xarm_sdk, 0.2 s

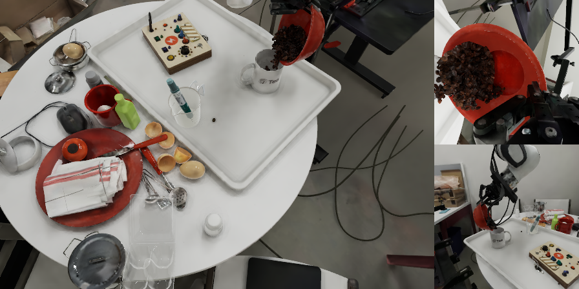R 383 116 254, -63 51 -59, -47 36 81, 4. Camera 920 393 684, -31 -34 -89, -75 66 0
arm.set_servo_cartesian([382.9, 116.0, 254.5, 126.0, 0.9, -128.7])
arm.set_gripper_position(37)

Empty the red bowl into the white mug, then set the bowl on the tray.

arm.set_servo_cartesian([392.6, 112.0, 247.9, 123.2, 1.5, -128.7])
arm.set_gripper_position(0)
